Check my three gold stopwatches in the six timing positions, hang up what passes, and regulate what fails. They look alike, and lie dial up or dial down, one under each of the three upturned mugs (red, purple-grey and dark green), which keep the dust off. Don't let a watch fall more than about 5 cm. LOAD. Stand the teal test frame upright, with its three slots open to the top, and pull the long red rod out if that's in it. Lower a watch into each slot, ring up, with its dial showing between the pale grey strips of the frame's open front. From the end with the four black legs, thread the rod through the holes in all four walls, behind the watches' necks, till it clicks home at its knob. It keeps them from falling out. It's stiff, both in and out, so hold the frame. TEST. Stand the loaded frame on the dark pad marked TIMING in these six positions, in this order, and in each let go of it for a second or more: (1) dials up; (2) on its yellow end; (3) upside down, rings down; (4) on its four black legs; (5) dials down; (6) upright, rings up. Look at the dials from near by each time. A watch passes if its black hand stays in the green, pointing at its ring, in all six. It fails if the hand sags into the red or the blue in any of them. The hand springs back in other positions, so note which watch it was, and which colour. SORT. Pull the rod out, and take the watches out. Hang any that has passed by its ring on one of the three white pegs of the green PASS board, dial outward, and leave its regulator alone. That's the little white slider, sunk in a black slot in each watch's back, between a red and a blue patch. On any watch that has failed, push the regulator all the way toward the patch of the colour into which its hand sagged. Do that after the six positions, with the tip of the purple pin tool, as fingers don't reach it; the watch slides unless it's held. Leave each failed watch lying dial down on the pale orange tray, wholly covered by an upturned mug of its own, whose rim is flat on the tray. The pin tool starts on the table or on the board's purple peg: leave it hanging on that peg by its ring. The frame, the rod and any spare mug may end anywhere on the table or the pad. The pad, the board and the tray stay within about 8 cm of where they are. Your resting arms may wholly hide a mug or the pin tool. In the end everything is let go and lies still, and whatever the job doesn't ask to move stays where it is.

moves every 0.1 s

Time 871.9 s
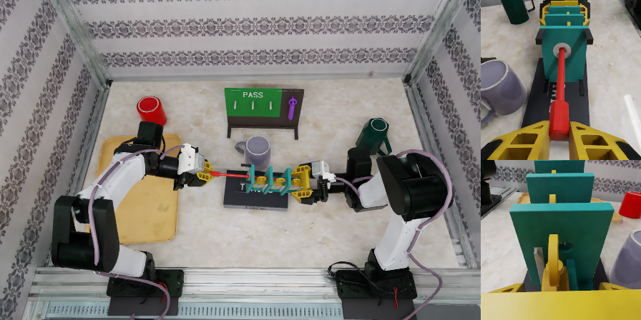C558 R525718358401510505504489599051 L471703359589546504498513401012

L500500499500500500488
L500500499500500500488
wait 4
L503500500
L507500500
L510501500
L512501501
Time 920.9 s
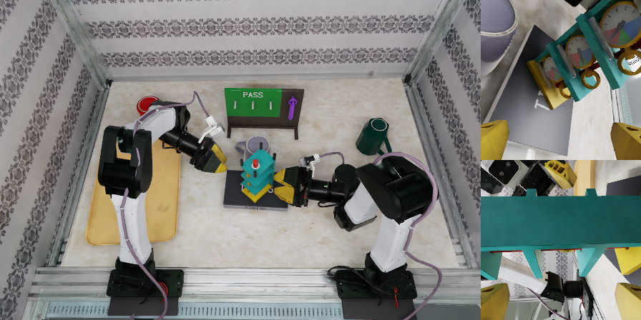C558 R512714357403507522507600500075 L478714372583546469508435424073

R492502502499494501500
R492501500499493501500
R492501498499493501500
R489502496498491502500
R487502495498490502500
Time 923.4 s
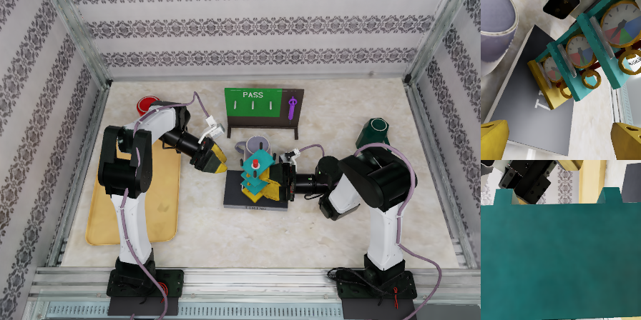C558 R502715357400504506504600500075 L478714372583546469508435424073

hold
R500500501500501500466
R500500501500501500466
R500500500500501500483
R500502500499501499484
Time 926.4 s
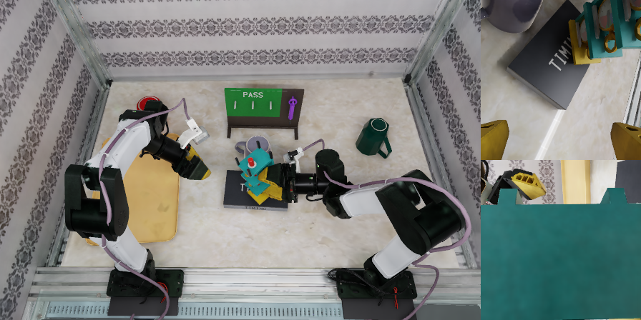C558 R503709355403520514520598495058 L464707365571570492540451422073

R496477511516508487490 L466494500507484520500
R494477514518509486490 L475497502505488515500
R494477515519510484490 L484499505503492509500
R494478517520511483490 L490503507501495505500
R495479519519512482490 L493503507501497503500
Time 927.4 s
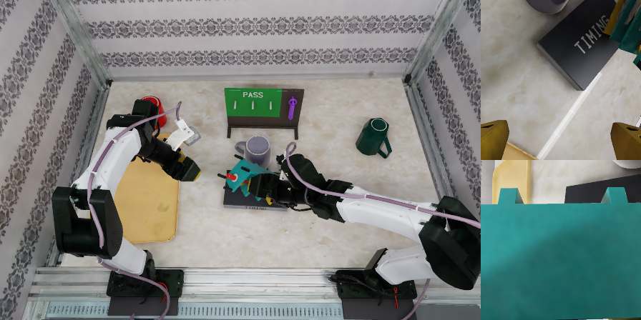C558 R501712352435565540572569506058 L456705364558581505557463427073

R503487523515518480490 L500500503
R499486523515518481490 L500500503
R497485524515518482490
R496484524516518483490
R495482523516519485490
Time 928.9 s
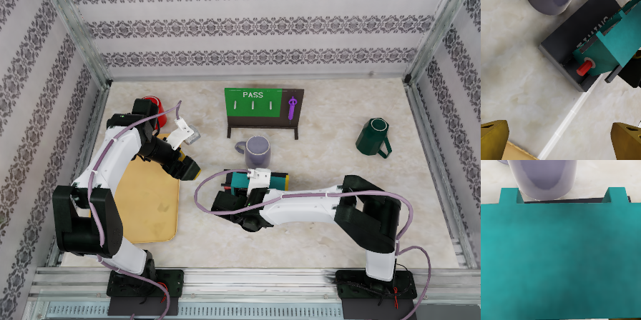C558 R502726354513572568599497485058 L456705365558581505557464427073

R493495514509508504490
R493496513508507504490
R493498512507507503490
R493501511506507503490
R493503511506507503490
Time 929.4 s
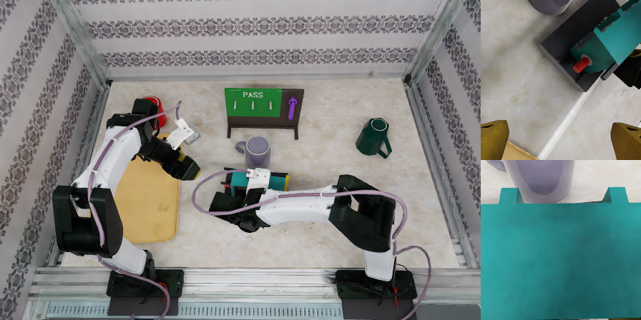C558 R502726355515570570598497481058 L456705365558581505557464427073

R494502510505506503490
R494502509504505503490
R494502509503505503490
R494502508503505503490
R494502508503504503490
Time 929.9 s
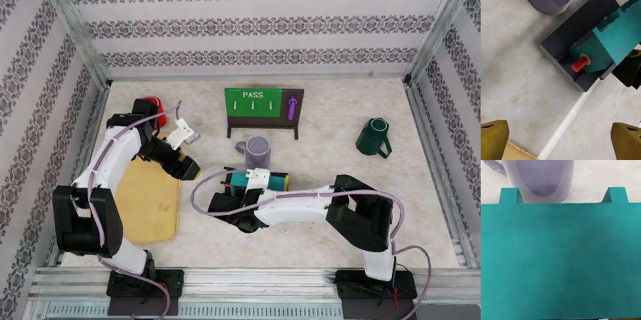C558 R501727355516569571598497480058 L456705365558581505557464427073

R495502508503504503490
R495501507503504503490
R496501505502503504490
R496501503501502504490
R497501502500501504490
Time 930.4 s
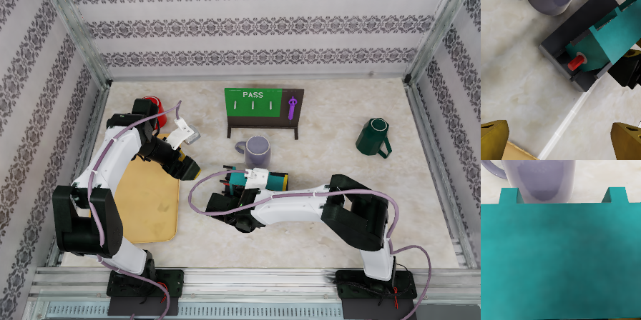C558 R501727356518567572598498478058 L456705365558581505557464427073

R497501501500501503490
R497501501500501503490
R497501501500501503490
R497501501500501503490
R497501501
R497501501
R497501501
R497501501
R497501501
R497501501500500502516
R497501501500500502516
R498501500500500501512
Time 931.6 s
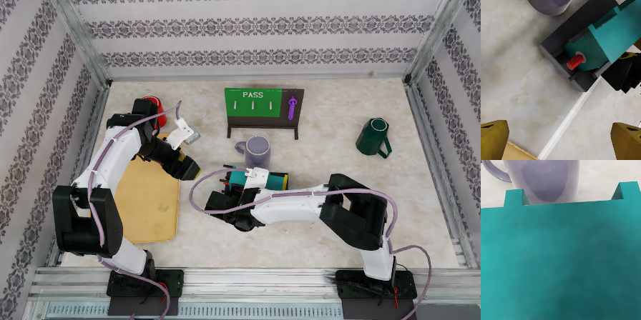C558 R499727358515567572597504475073 L456705365558581505557464427073

R504498497499498496500
R505498497499497495500
R505498497499497495500
R503492490500496497500
R502486484500494498500
R497477476499493501500
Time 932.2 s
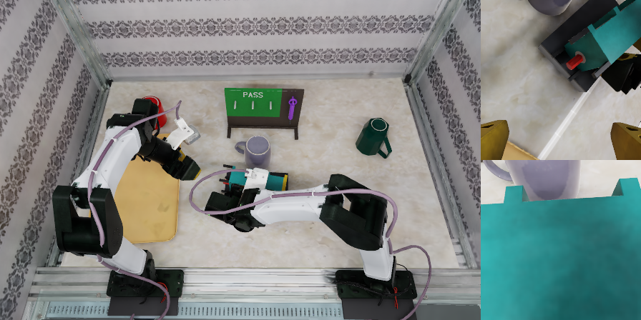C558 R498727356514568572597505477073 L456705365558581505557464427073

R491469467498493503500
R491467468497494504500
R488466468495496505500
R487465469493498505500
R486464468492499504500
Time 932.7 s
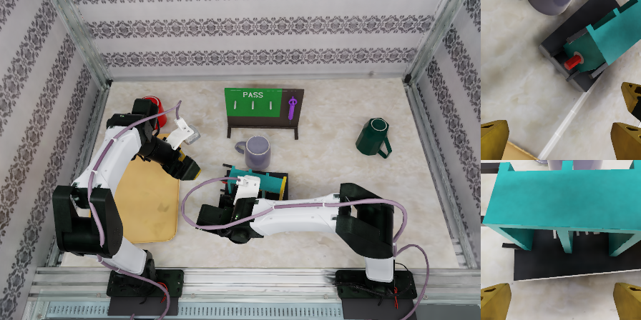C558 R490718345503572570598511484073 L456705365558581505557464427073

R487461468488499505500
R490461469484498506500
R500472477487499503500
R507475485485498504500
R510474491482497505500
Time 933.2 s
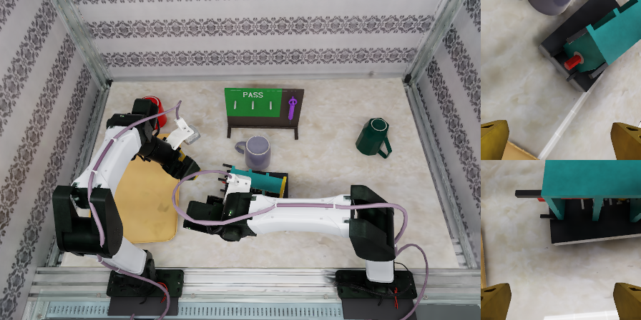C558 R482710337493582557597519484073 L456705365558581505557464427073

R509467499479496509500
R509462506479495512500
R512465509479493512500
R512469507478491512500
R511473508477489513500
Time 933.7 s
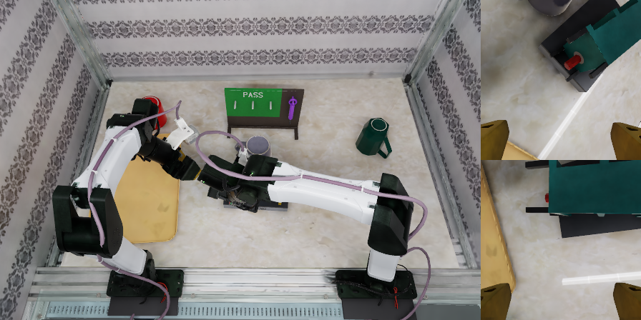C558 R484701344479591535593530478073 L456705365558581505557464427073

R512473510477489514500
R516476515480489513500 L506501493505496499500
R519478518482489513500 L511503486509492498500
R517482513486489511500 L512503482510491497500
R517489513488489509500 L514500483512489497500
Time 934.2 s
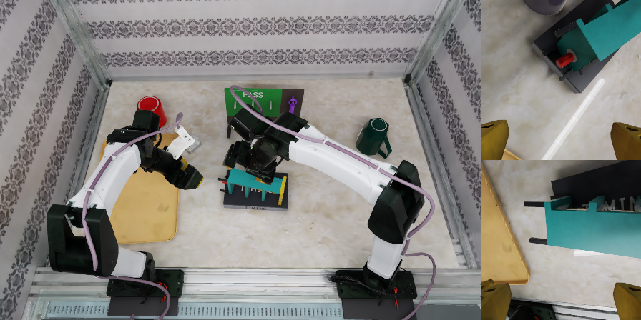C558 R492697357466593516589537474073 L457706361559580511559466427073

R517495515489489507500 L513500490514487497500
R518499519490490506500 L513504489513486498500
R520504524490491505500 L512504490514485498500
R522506524490491505500 L512503494514483497500
R521504523490491506500 L511503496514482497500
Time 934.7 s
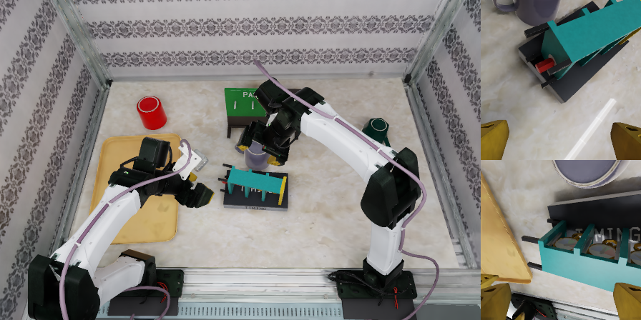C558 R501698372458591505587541473073 L464708351560574530565476428073

R513501509492491505500 L512503498515481496500
R505498497494492503500 L514503500517479496500
R499497487495493502500 L514503503517479495500
R496495486496494502500 L513501507517478494500
R496497488496495502500 L511499513517476493500
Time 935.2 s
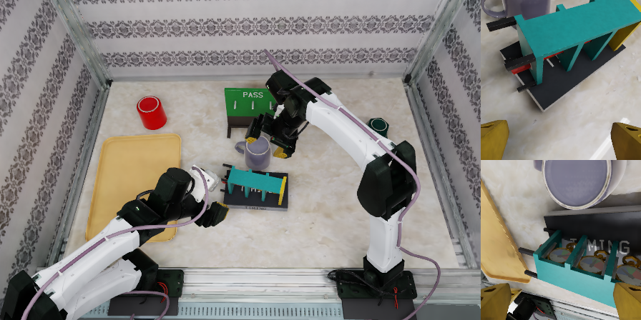C558 R504698376456590501587543474073 L472712344558568544571484431073

R496497488496495501500 L512498514518476492500
R497498490497496501500 L514497516518476491500
R498499493498497501500 L515497518518476490500
R500501496 L517498519519476490500
L518499519519476489500
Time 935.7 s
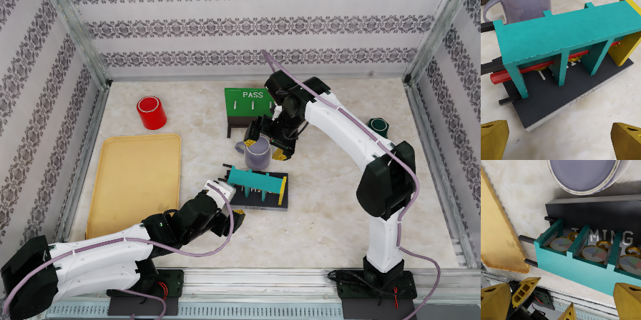C558 R503697373454589496587544477073 L482718343551560562580496440073

L520495518520477487500
L520491518521477485500
L520486516521478483500
L517485514519479483500
L513482513517481483500
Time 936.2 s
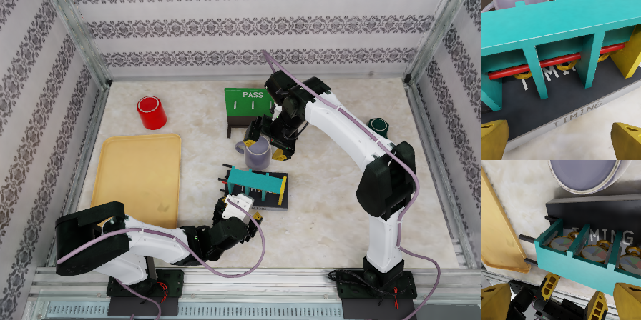C558 R503697373454589496587544477073 L491726345541548578587506451073

L512478512515483482500
L512475511513485482500
L510477509512487484500
L507480507510488486500
L505484506509489488500
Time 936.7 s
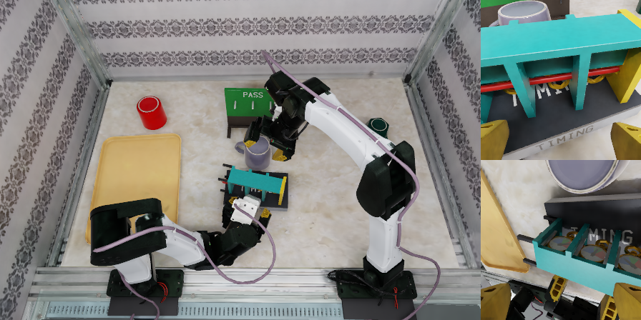C558 R503698373455589496587543477073 L497726347537537585591504459073

L504485505508490489500
L504487504508490489500
L502487503507491490500
L499486502506492491500
L497485502505493491500
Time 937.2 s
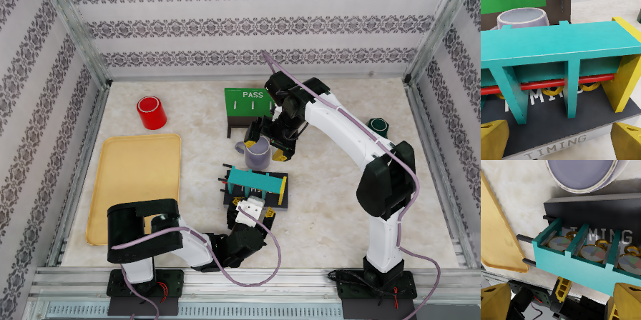C558 R503698373455589495587543477073 L499726347535532588592503462073

L496486502504493492500
L496487502504494492500
L496488502504494492500
L496489502503494493500
L495493501502495496500
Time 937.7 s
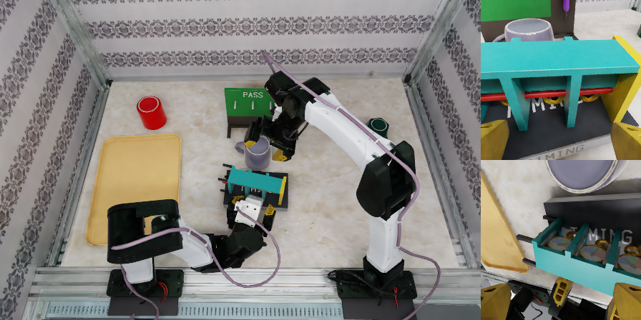C558 R503698373455589495587543477073 L499723348533528590594499465073

L496497501501497498500
L498498501
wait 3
L499502503500499501500
L498503507500498502500
L498504511500497503500
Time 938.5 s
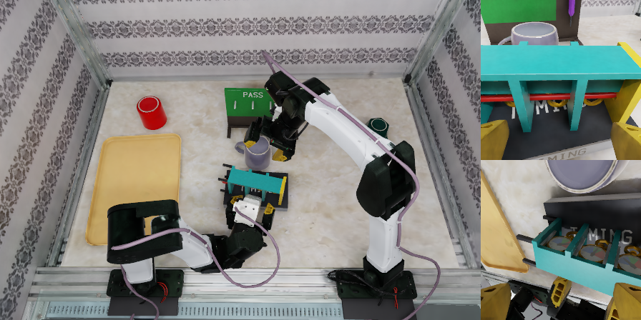C558 R503698373455589495587543477073 L498722348532526591595497468073

L498505514500496503500
L500506516500496504500
L501507515500496504500
L502507513500497504500
L502507512500498504500
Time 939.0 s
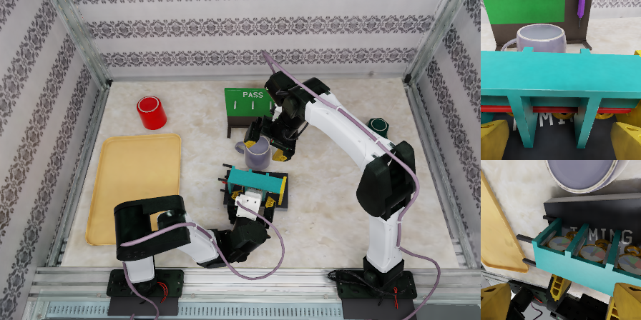C558 R503698373455589495587543477073 L498723353527526593596498473073

L501507511500498504500
L501506511500498504500
L502506511500498504500
L502505508500499504500
L501506505500500505500
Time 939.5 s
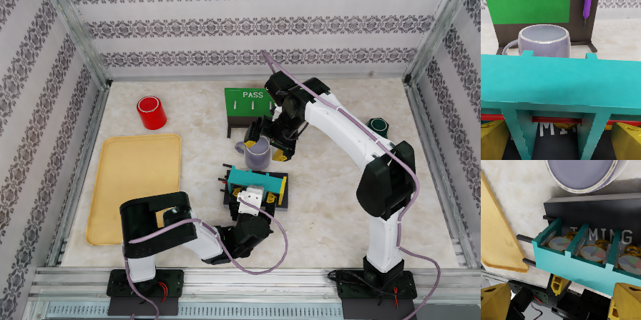C558 R503698373455589495587543477073 L499723356524526594597497476073

L500506503500500505500
L500505503500500505500
L500505503500500505500
L500505503500500505500
L499505503500500504500
L498504502500500504500
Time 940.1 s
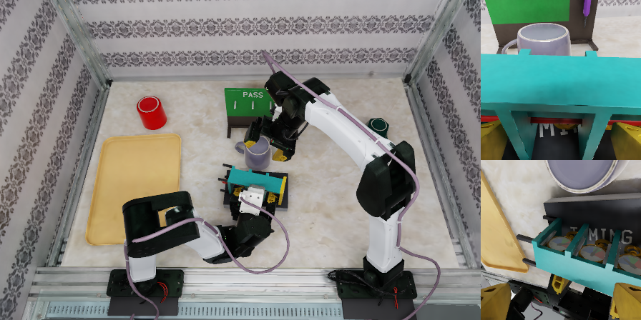C558 R503698373455589495587543477073 L499724357523527594597500476073

L499502501
hold
hold
hold
L500501500499500500469
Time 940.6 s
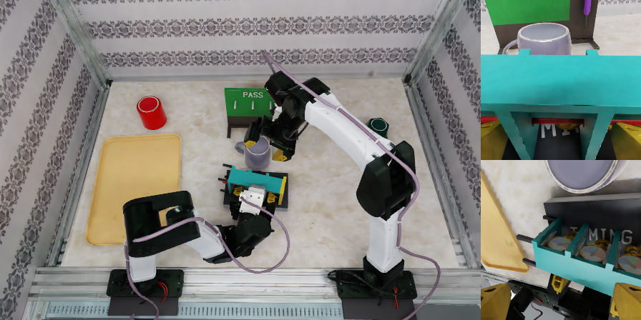C558 R503698373455589495587543477073 L499724357522527594597502476066

L500501500499500500468
L500502499499500500484
L500501499499500500484
L500501499499500500484
hold
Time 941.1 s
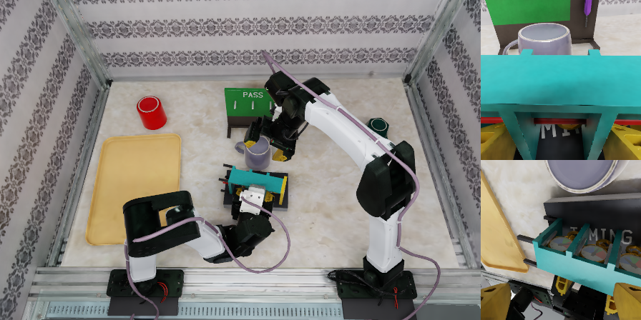C558 R503698373455589495587543477073 L499724357522527594597502477058

hold
hold
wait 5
R514497500505499499500
R529494500510497497500
R534490500514496498500
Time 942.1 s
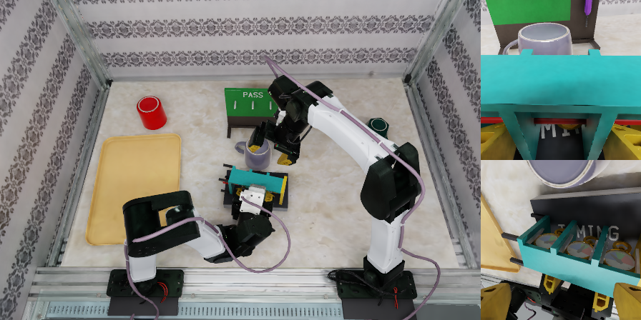C558 R509700370458591495589540477073 L499724357522527594597502477058

R539482506519495499500 L499488500502502498490
R539482509521493499500 L499475500504502497490
R535486509520492499500 L499468500505503496490
R536488510520491498500 L500462501504502489490
R537488509521491497500 L502458502503500482490
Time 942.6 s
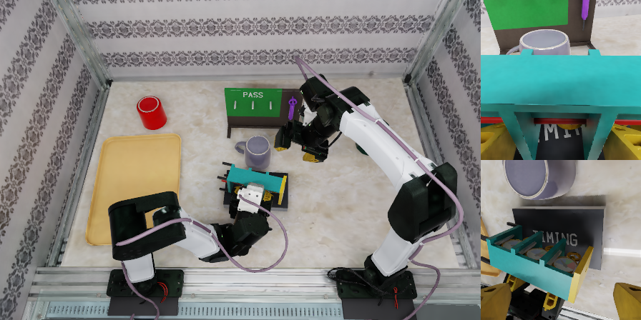C558 R525695369461591510591540488073 L498720356525527593596500474058

R534488509520491497500 L502461503502499480490
R535486509521491497500 L502466504501499478490
R537486510522491497500 L502469505500498475490
R535488510521491497500 L501471505500498476490
R521489510516492498500 L501471504500498472490
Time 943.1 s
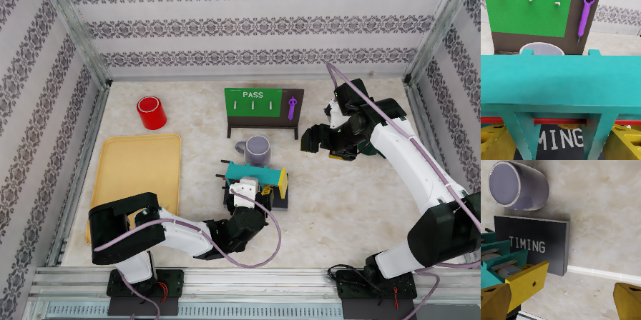C558 R541692369464590524593537499073 L499714356529526592595482475058

R506491511512493499500 L502471504499499469490
R498494511509494500500 L502471504499498465490
R498495510507496500500 L504468504499498462490
R498496509506497500500 L505464504500498460490
R498495509506497501500 L506460505500498458490
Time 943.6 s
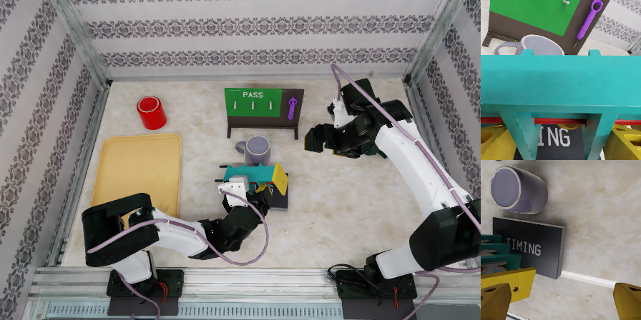C558 R542691369464589527593537504073 L498714356533527591589460479058

R498496508505498501500 L505458505501498457490
R498497506504499501500 L505458505501498456490
R498498503 L506460504500499457490
L506461503500500457490
L506462502500500457490
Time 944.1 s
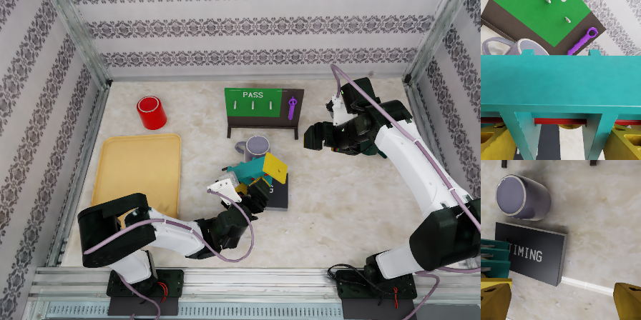C558 R542691372463588531593537508073 L498708357536519591569429487058

L506463502500501457490
L506463502499501457490
L505463502499501458490
L503463502500500458490
L502462503501499458490
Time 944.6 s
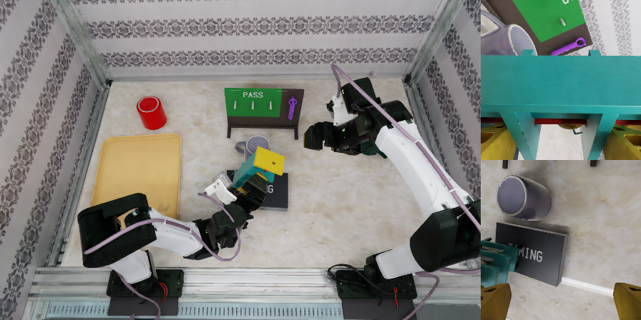C558 R542690372463587531593537508073 L499705357541512590539408494058

L502464503501499458490
L501467503501499459490
L500481503501499467490
L499490502502499475490
L499494502503500480490
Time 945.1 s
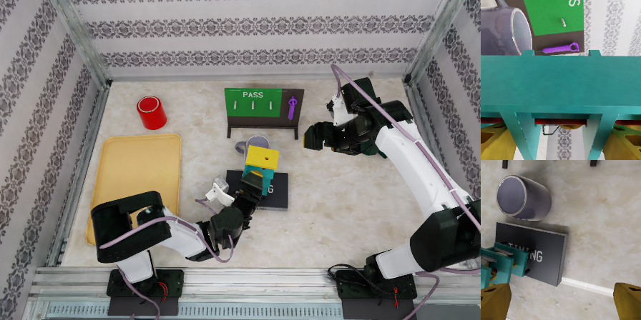C558 R542690372463587531593537508073 L500706357542507591514401501058

L499489502504500483490
L499488502504500486490
L499491502503500489490
L499493501503500491490
L498496501503500492490
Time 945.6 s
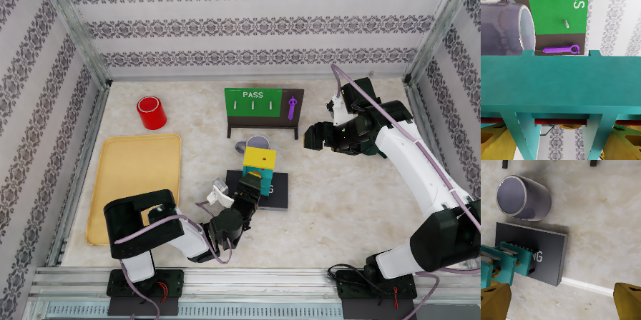C558 R542690372463587531593537508073 L500707358541505591507400502058

L498496501503500494490
L498499501502500495490
L498501501501500496490
L498503500501500497490
L498502500
